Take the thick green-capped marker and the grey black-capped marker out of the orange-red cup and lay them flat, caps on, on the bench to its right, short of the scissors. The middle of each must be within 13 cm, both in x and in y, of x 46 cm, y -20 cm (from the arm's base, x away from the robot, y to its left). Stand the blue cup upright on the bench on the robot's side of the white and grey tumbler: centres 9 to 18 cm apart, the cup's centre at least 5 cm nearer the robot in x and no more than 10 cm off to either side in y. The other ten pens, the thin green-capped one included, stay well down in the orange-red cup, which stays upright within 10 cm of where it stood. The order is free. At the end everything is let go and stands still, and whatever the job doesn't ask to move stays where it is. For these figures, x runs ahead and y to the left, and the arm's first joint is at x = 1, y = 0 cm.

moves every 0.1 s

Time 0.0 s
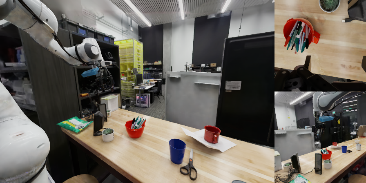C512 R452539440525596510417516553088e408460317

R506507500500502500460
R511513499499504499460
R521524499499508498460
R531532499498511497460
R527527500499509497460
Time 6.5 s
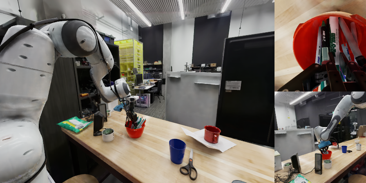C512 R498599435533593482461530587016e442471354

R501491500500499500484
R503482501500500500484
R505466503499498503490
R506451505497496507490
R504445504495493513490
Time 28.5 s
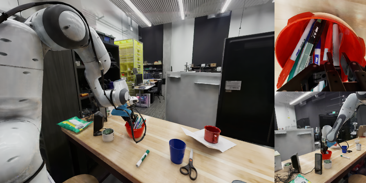C512 R490600439520597516411511545021e439467345

R500504507
R500504505
R500503504
R500502502
hold
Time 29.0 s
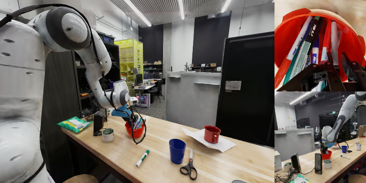C512 R490601441520596518411510545021e440468346

hold
hold
hold
R500499499500500500479
R499499499500500500479
R500499499500500500481
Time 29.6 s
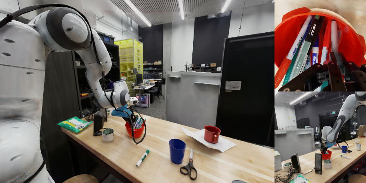C512 R490601441520596519411510545011e440468346

R500499499500500500489
R500491501500500500489
R501484503500500500489
R502471505498500501490
R501460505496501502490
R499451503492501506490
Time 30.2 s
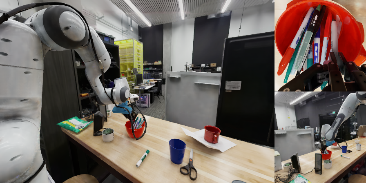C512 R492594443520596518412510546011e439467345

R498446502488502508490
R497451500487501510490
R496457500488501511490
R495474499492500509490
R494488499495499507490
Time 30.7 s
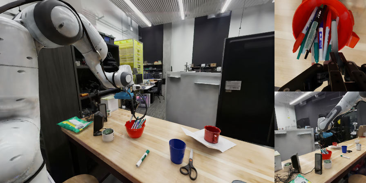C512 R493578444515599505413510548011e435465343

R493497498497499506490
R492502498498498505490
R492502499499498505490
R492502499499498505490
R494501500499499504490
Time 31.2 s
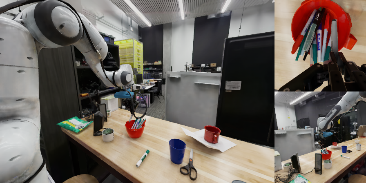C512 R492578444511599504412508547011e435465343

R497500500
hold
hold
hold
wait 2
R501500490498500501490
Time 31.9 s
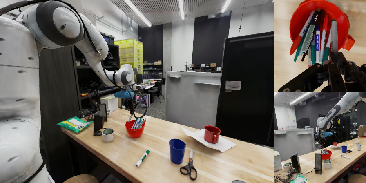C512 R491578443509600503412507547011e436465344

R503500480496501503490
R505500467493502505490
R506499457491503507490
R505497462493502505490
R505495459492502505490
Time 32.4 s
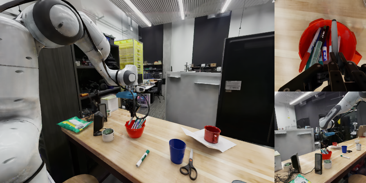C512 R492580433501600494412504548011e436465342

R505495455491502505490
R505495449490503506490
R504495460493503504490
R504498459493503504490
R503501456492503505490
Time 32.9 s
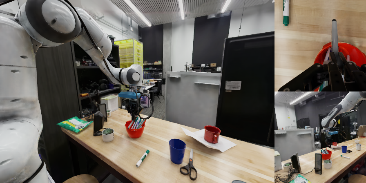C512 R494580418493598482413502550011e437464340

R503503449491503506490
R503502459493502505490
R503508459493502504490
R502514458492503504490
R502520453491503505490
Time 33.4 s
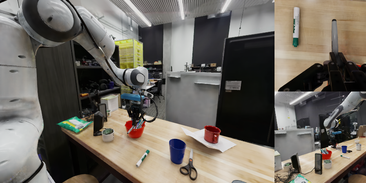C512 R495582404484595473415500552011e438465339

R503518462493502504490
R505525465493502503490
R506531467493501502490
R506538465492501502490
R506532471493500501490
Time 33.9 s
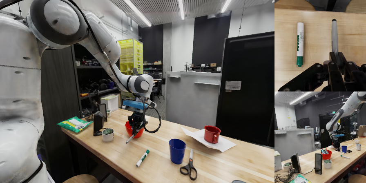C512 R495591393475591467417497555011e443466340

R507535475494500500490
R508535480496499498490
R509535483497499497490
R508529486497499496490
R508526488498499496490
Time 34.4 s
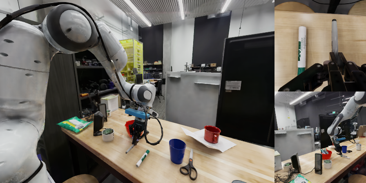C512 R495602388471588463417496555011e449470343

R508523490498500496490
R508521491498500495490
R508519491498500495490
R508516492499500494490
R508515493499500494490
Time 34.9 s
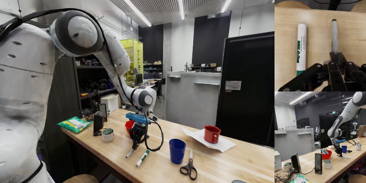C512 R495607388470588463417495555011e452472345

R508514493499500494490
R507514493498500494490
R507514493498500494490
R507512493498500494490
R507509493499500494490
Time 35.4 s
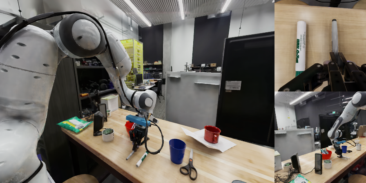C512 R495610387470588462417495555011e454473346

R507507493499500494490
R507505493499500494490
R507505493498500494490
R507505493498500494490
R505504494499500495490
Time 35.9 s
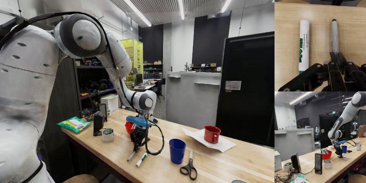C512 R497612387472588462417498555011e454473346

R502503496499500496490
R500500498
R499498499
R499497500
R499497500
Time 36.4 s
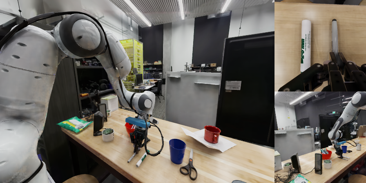C512 R497613386475589461417500555011e454473346

R499497499
R500498499
hold
hold
hold
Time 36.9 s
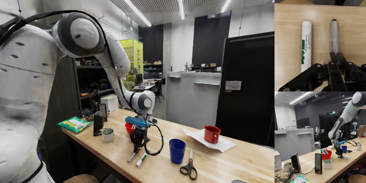C512 R497612386475589461417501555011e453473346

hold
hold
R500500500500500501519
R499500500500500501519
R501490500501500500518
R503480500502500499510
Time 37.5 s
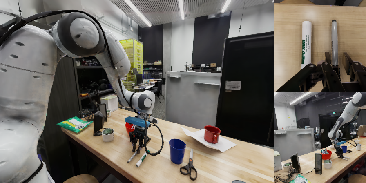C512 R497612386475589461417501555028e453473346

R507463500504500497500
R509448498506500496500
R517436495508499494500
R523429493511499493500
R529439492512499492508
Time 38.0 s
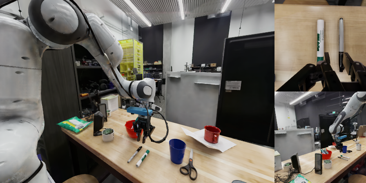C512 R506593387486594469416506555031e443466339

R532453491512499493508
R534467492511499493506
R526483496509499496500
R529493497510499495500
R533499499510499495500
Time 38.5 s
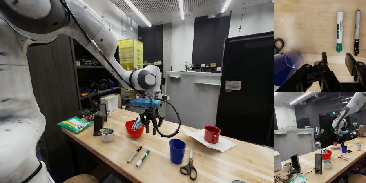C512 R519581384497598479417509555038e436463333

R537500499511499494500
R534500498509499495500
R529501499508499496500
R524503501507499497500
R521504503507499498500
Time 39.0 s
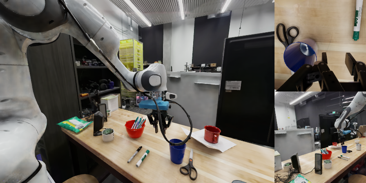C512 R531580382506599488418512555038e437463331

R518506503506499499500
R515506503505499500500
R513507503504499500500
R513506503504499501500
R513506503504499501500
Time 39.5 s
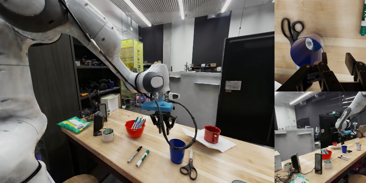C512 R535580382510599491418513555038e438463331

R514506503504499501500
R512505504504499501500
R509505505503499501500
R507505505503499502500
R506505505503499502500
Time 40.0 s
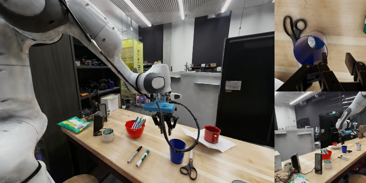C512 R537580381511599493418513555038e439463331

R505505505503499502500
R505505505502499502500
R505504504
R504503504
R504501504
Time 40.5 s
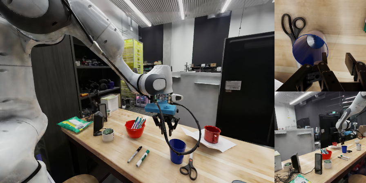C512 R538582382509599494417511555038e440463332

R502500503
hold
R498499500
R498499499
R498499499
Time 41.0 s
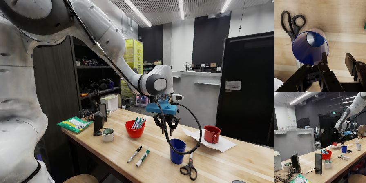C512 R539582383509599495417511555038e441464332

R498499498
R498499498
R498499498
R498499498
R498499499
R502507498
R506516497
R510529496
R513541497
R514542498
R513540498
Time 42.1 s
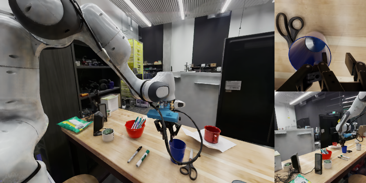C512 R540591382507600495417509556038e446466334

R511527498
R510515498499499497500
R509506499499499497462
R509501499499499497462
R508501499499499497465
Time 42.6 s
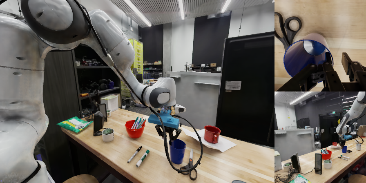C512 R541596382507600496417508556021e450468335

R508501498499499497474
R506502498499499497483
R504503499499500498493
R501497500
R500491501
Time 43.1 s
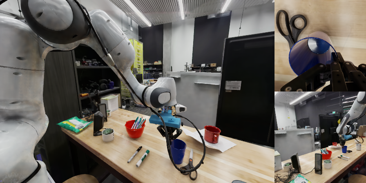C512 R543596381509599495417511555004e450468335

R499481501
R499471501
R497464500
R494460499
R492468499
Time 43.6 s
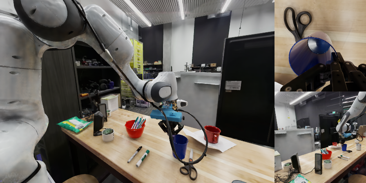C512 R545588381511599495417512555004e447466334

R491478499
R490488499
R490493500
R492495501
R494496501
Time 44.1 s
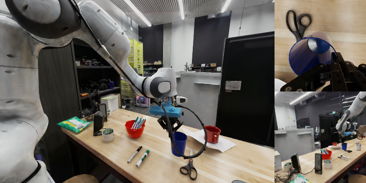C512 R544585381510599494418512555004e445465333

R496497501
R498498500
hold
hold
hold
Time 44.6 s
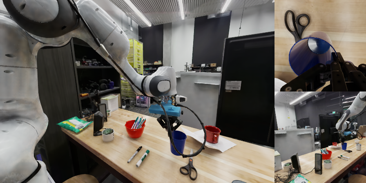C512 R543584382509599494417511555004e444465333

hold
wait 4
R501501490
R503500480
R505499467
R507498457
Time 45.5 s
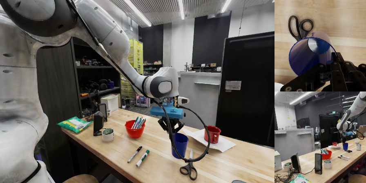C512 R543584377508599494417510555004e444465332

R506497463
R506497461
R505498461
R506499457
R506499467
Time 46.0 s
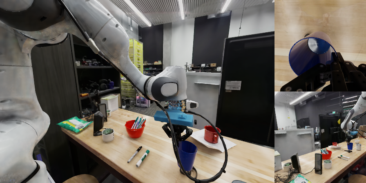C512 R545584360507600493417509555004e441463328

R507499466502499498496
R507499464502499497496
R508500458501499497496
R507500466
R507500464
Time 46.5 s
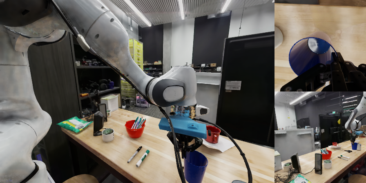C512 R547584345507600494417509555004e440463325

R508500463
R509500458
R509500466
R509502464
R509504465
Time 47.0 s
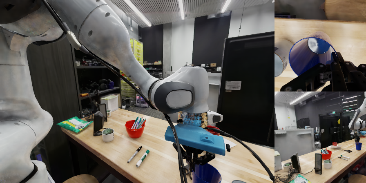C512 R548584331507600494417509555004e440463323

R509506465
R508505474
R507512485
R507518494
R507522498
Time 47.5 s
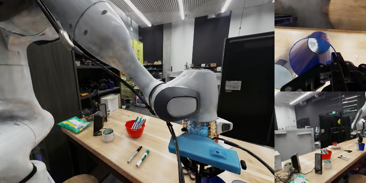C512 R548587324508600495417509555004e441463321

R508523498
R509519498
R509516498
R509513498
R509513498
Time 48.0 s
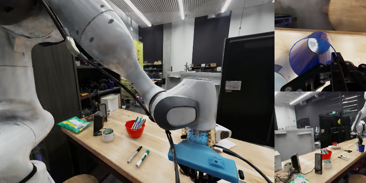C512 R548592324507600494417509555004e444464322

R508513498
R508514498
R508512498
R508509498
R508506498
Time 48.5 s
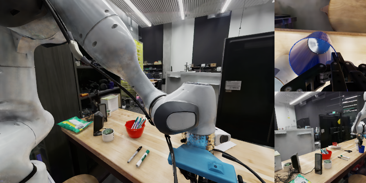C512 R549595324507600494417509555004e446464322

R508504498
R508503498
R507504499
R505503500
R503502501
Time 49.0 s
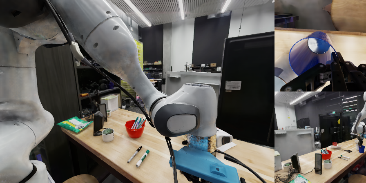C512 R550595323510599495417511555004e447465322

R501502502
R501502502
R501502502
R501501501
hold
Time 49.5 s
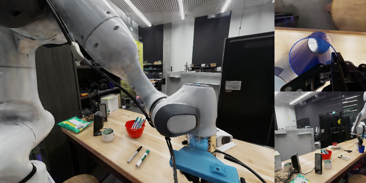C512 R551596323510599495417511555004e447465322

hold
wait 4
R499502500500500501530
R499502499500500501530
R499502499500500501529
R500498499500500500520
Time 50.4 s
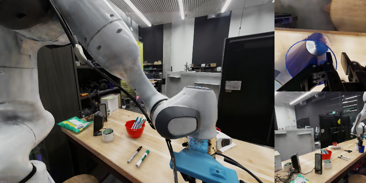C512 R550598323509599495417510555023e448465322

R501487500500500499511
R500479501
R497469501
R493461501
R490452502
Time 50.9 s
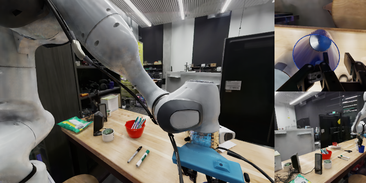C512 R552592323510599495417511555034e446464322

R488447503
R487449503
R487453502
R488467501
R490480500
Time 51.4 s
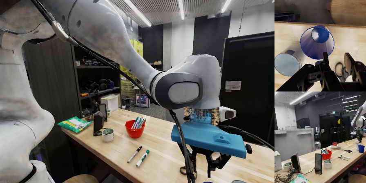C512 R551577324510599496417511555034e437462321

R491491499
R492496499
R493497499
R493497499
R494496499
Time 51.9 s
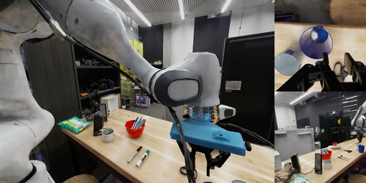C512 R550576324509599496417510555034e436461321

R495496499
R496497499
R497498498
R497500498
R498501498
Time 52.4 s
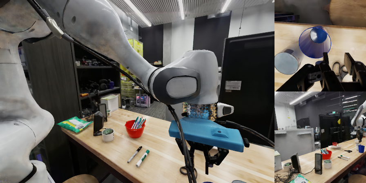C512 R549575325509599495416511554034e434461320

R499502498
R500501499
hold
hold
hold
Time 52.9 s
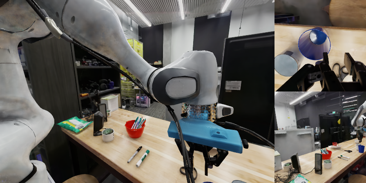C512 R548575324509599495417510555034e434461320

hold
hold
hold
hold
hold
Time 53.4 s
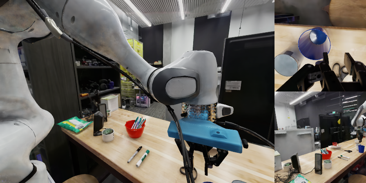C512 R548575324509599495417510555034e434461320

hold
hold
hold
hold
hold
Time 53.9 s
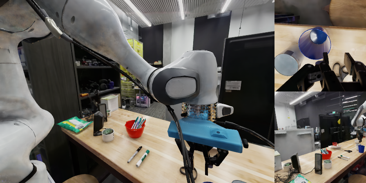C512 R549575324509599495417511555034e434461320

hold
hold
hold
hold
hold
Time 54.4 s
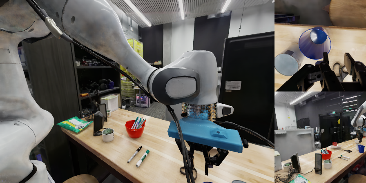C512 R549575324509599495417511555034e434461320

done
